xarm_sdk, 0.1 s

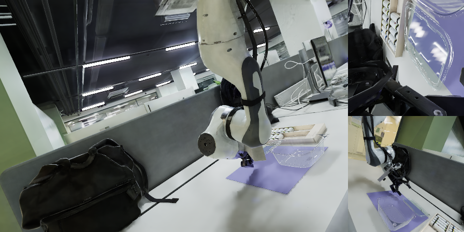R 568 -20 75, 27 -84 -47, -17 43 -88, 83. Camera 60 579 377, 86 -51 -5, -49 -79 -38
arm.set_servo_cartesian([567.6, -20.4, 75.1, -117.8, -1.6, -161.5])
arm.set_gripper_position(850)

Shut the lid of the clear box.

arm.set_servo_cartesian([573.3, -15.7, 65.0, -117.3, 0.3, -159.4])
arm.set_gripper_position(847)
